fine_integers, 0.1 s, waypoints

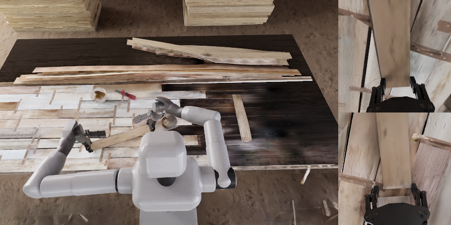R 416 119 15, -11 33 -94, 95 31 0, 71. L 289 498 22, 0 0 -100, -95 -31 0, 53. Camera -151 -12 1224, 50 -1 -87, -2 -100 0
41618,11862,1519,-16675,-23009,-2967,7105,28903,49769,2160,-25461,18384,-13,5303

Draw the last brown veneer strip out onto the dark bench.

41286,12884,1744,-16486,-22990,-3109,7194,28870,49765,2477,-25512,18405,-46,3483
